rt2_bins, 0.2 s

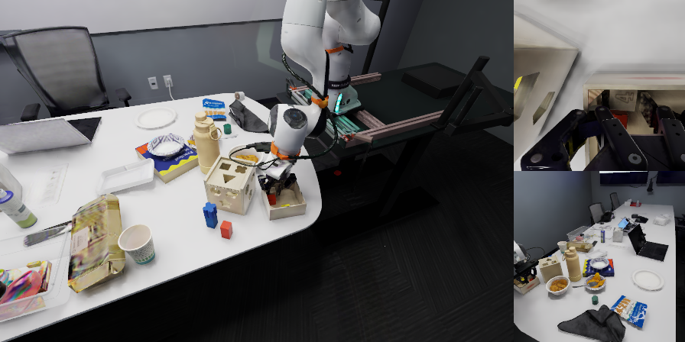R 421 321 31, 8 -14 -99, -98 18 -11, 40. Camera 710 888 732, -27 -68 -68, -93 36 0

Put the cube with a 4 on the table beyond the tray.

0 128 129 127 128 128 128 255
